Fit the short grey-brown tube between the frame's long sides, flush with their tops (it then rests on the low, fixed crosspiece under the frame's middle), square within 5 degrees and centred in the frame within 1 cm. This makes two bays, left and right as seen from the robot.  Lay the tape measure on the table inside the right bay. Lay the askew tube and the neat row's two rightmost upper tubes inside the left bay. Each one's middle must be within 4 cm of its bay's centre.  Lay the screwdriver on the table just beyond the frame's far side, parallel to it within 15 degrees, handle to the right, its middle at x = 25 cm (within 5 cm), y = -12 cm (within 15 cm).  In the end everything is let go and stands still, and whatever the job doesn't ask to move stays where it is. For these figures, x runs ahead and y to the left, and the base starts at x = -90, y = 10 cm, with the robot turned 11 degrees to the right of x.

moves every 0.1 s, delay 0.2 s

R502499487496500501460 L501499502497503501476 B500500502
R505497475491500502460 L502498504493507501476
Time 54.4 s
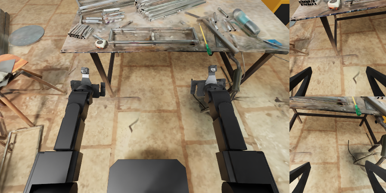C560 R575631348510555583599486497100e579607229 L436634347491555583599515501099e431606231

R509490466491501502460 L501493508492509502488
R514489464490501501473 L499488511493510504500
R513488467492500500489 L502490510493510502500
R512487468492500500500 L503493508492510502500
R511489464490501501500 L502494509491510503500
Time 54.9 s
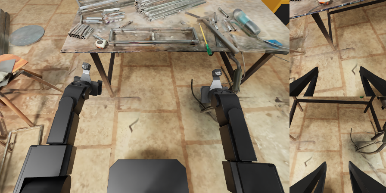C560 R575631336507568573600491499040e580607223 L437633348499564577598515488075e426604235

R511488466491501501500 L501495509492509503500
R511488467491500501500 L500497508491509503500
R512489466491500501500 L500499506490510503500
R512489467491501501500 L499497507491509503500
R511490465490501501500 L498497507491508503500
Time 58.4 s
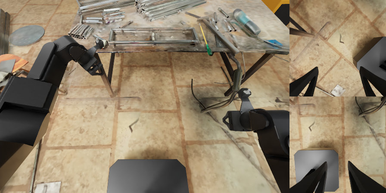C560 R584623294499594535600500501037e607592203 L444622360523595522569500428076e412579275

B520496500
B520495500
B520495500
B520495500
B520495500
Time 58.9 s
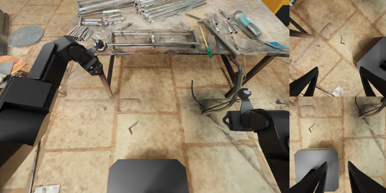C560 R583623293499594535600500501037e606592201 L442622358523595522569500428076e410579273

B520496500
B520496500
B521496500
B521495500
B521495500
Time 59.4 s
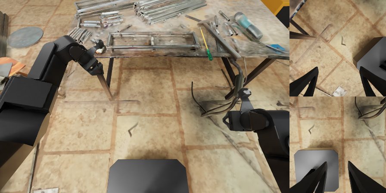C560 R587623298499594534600500503037e612591207 L445622361523595523571500429076e415579276

B521495500
B520495500
B520496500
B520496500
B520496500
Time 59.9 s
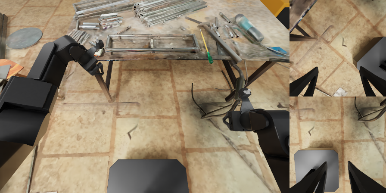C560 R587623298499594535600500502037e611592206 L446623361523595522570500429076e415579277

B520496500
B520495500
B520495500
B520495500
B520495500
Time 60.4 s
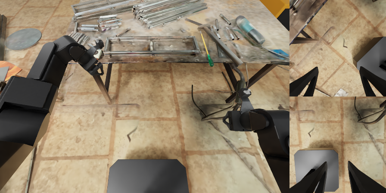C561 R585625292499594535600500502037e609593201 L443624356523595523570500429076e412581271

B520496500
B521496500
B521496500
B521495500
B521495500
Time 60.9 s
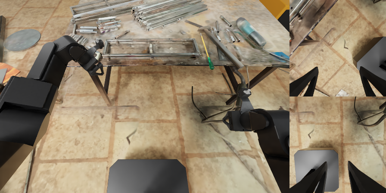C561 R585629291499594535600500502037e608598200 L444628355523595522570500428076e412585271

B520495500
B520495500
B520496500
B520496500
B520496500
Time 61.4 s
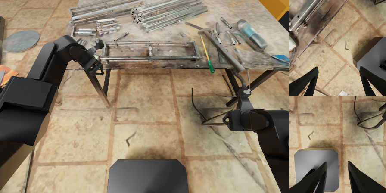C560 R583625299499594535600500502037e607593208 L442624363523595522570500429076e411581279

B520495500
B520495500
B520495500
B520495500
B521496500
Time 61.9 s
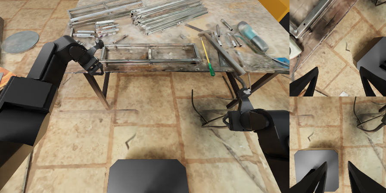C560 R582627290499594535600500501037e605595199 L442626356524595522569500428076e409583272

B521496500
B521496500
B520495500
B520495500
B520495500
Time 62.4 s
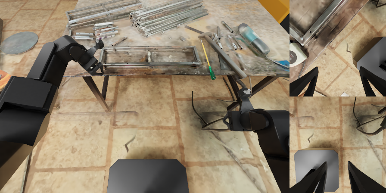C560 R583624293499594535600500502037e607593202 L442623358523595522570500428076e411580273

B520495500
B520496500
B520496500
B520496500
B520496500
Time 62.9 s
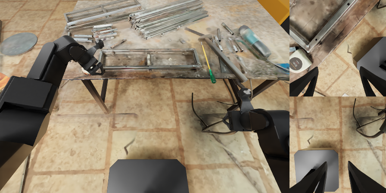C560 R584625292499594535600500501037e607593201 L443624358523595522569500428076e411581273

B521495500
B521495500
B521495500
B521495500
B520495500
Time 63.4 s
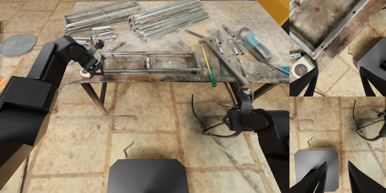C561 R582619294499594535600500501037e605588202 L442618359523595522569500428076e410575275

B520496500
B520496500
B520496500
B520496500
B520495500
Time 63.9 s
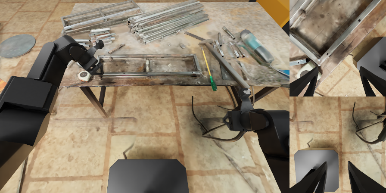C560 R585624294499594535600500502037e608593203 L443623358523595522570500429076e412580274

B520495500
B520495500
B521495500
B521496500
B521496500
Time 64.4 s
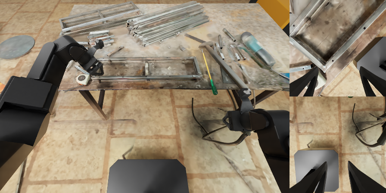C560 R582627294499594535600500502037e606596202 L441626357523595523570500429076e410583273

B520496500
B520495500
B520495500
B520495500
B520495500
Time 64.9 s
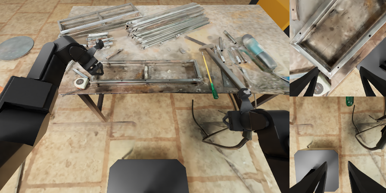C560 R581622295499594535600500502037e605590204 L440621359523595522570500429076e409578274

B520496500
B520496500
B520496500
B521495500
B521495500
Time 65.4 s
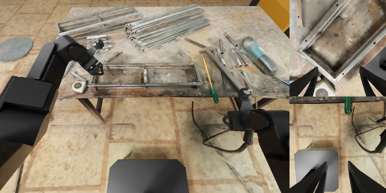C560 R582626292499594535600500502037e607595201 L441625356523595523570500429076e410582271

B521495500
B521495500
B520496500
B520496500
B520496500
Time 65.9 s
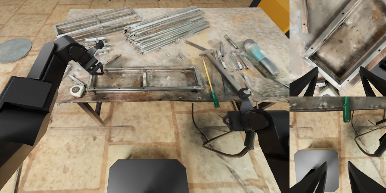C560 R581620292499594535600500501037e604589200 L440619357523595522570500428076e409576272

B520495500
B520495500
B520495500
B520495500
B520496500
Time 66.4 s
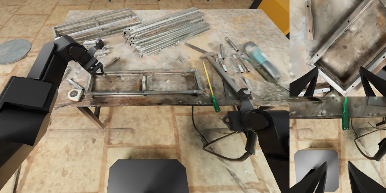C560 R584623293499594535600500501037e607592202 L443622358523595522570500428076e411579274

B521496500
B521496500
B521495500
B520495500
B520495500
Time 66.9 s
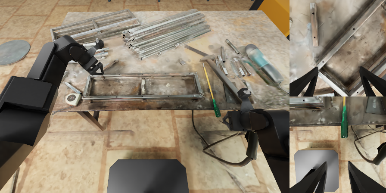C560 R583624294499594535600500502037e606593203 L441623358523595522570500429076e410580273

B520495500
B520496500
B520496500
B520496500
B520496500
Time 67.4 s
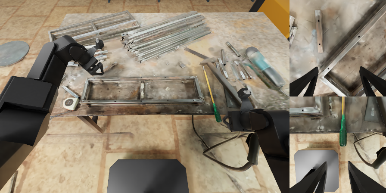C560 R580625294500594535600500500037e602593202 L441624361524595522568500427076e408581277

B520495500
B521495500
B521495500
B521495500
B521496500
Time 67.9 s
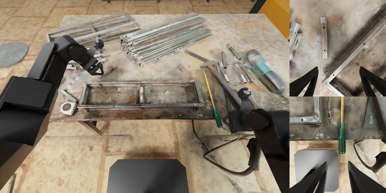C560 R582625295499594535600500502037e606594204 L441624359523595523570500429076e410581274

B520496500
B520496500
B520495500
B520495500
B520495500
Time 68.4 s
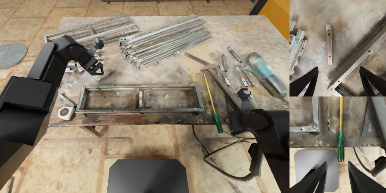C560 R584626293499594535600500502037e608594202 L442625357523595523570500429076e411582272

B520495500
B520496500
B520496500
B520496500
B521495500
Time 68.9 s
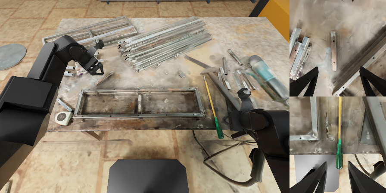C560 R583623294500594535600500500037e605592203 L442622361524595522569500428076e410579276

B516496500
B511497500
B506498500
hold
hold
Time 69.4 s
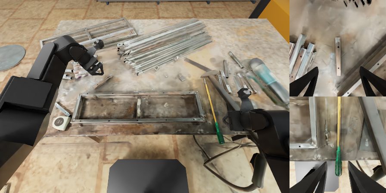C560 R585623294500594535600500500037e607591202 L445622360524595522569500427076e412579276

hold
L500507500497500504464
L499514499493500507464
L501521499490501511478
L505526498488501512500
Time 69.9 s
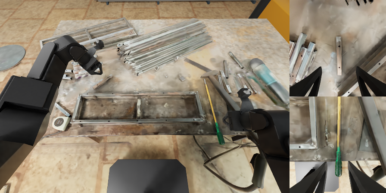C560 R585623293500594535600500500037e607591202 L444622360522595521569500428063e412578276

L509531497488501510500e516488524
L506533497489500509500e516487523
L500523496492500507500
L503520497496500503500
L505519499
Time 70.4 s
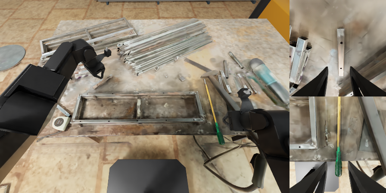C560 R585623293500594535600500500037e607591202 L442634359502600504569501428039e417573285

L505520498
L505514498
L505511499
L505510500
L506510499
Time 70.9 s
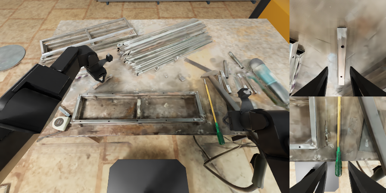C560 R585623293500594535600500500037e607591202 L442641359501600502570501428039e420573287

L506510499
L506510499
L505509499
L505507499
L505505499
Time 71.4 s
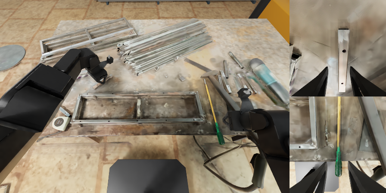C560 R585623293500594535600500500037e607591202 L442645359501600503570501429039e421572288

L506503500
L506502500
L506502499
L506502499
L506502500
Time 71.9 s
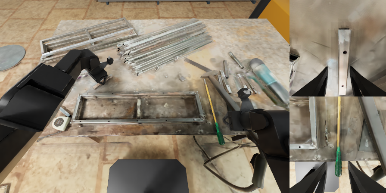C560 R585623293500594535600500500037e607591202 L442646359501600502570501429039e421572289

L503501499
hold
hold
L499500500500500500460
L499500500500500500460
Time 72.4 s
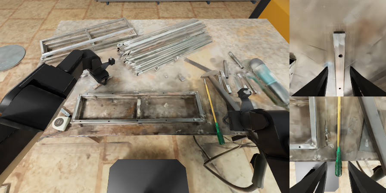C560 R585623293500594535600500500037e607591202 L444647359501600501569501428039e422572289

L499500500500500500475
L499500500500500500485
L499500500500500500485
L500500500500500500485
L500484500
L500467500
L512456498504497497490
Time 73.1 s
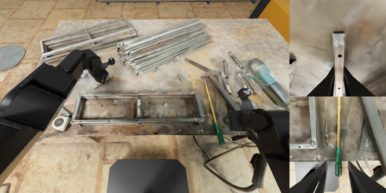C560 R585623293500594535600500500037e607591202 L443646358500600500569500428016e422573288

L518457489504494498490
L529477480504493498490
L535490479505490497490e495517478
L533496480504489497490e491507486
L530497478504493500490
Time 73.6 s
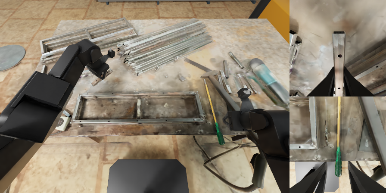C560 R585623294500594535600500500037e607591202 L450631353500600501578500437015e419579281

L526498476504490499490
L528501475503490499490
L531501474502491499490e498503495
L532499475502490498490e500501499
L528499476503491499490
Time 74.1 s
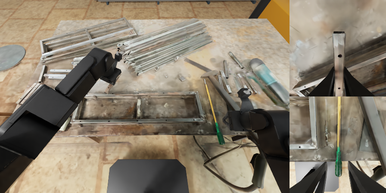C560 R585623293500594535600500500037e607591202 L464630344501600507590502457015e418583276

L529501474502491499490
L533503472501489498490e508503502
L538500474502492498490
L537498476502493498490
L533498480503492498490
